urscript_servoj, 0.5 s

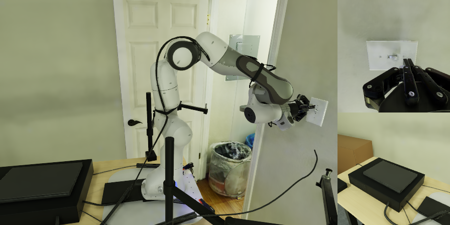R joints 14 -10 -23 -136 154 141 -73, -60 -654 343, 12 -99 1, 1 1 100, 0. Camera -817 159 643, 92 -16 -35, -17 -98 0
servoj([0.2516, -0.1756, -0.4099, -2.3674, 2.6925, 2.4551, -1.2691])
rq_move(255)

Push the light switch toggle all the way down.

servoj([0.2633, -0.1888, -0.4185, -2.3775, 2.6872, 2.4655, -1.2621])
rq_move(254)
